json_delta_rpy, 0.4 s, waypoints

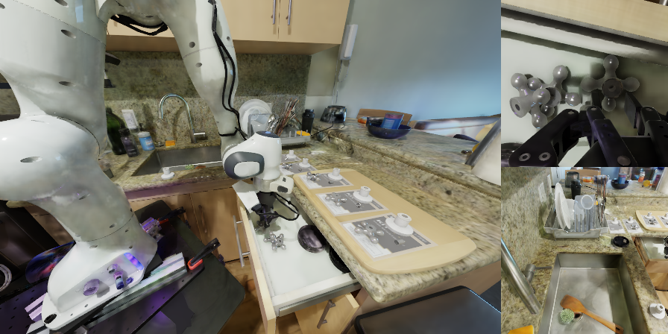R 385 -196 77, -1 0 -100, 40 92 -1, 30. Camera 41 -440 534, 66 60 -46, 66 -75 -2

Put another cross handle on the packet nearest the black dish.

{"arm": {"position": {"x": 6.8, "y": -4.6, "z": -14.0}, "rotation": {"roll": -0.7, "pitch": -0.3, "yaw": 0.6}}}
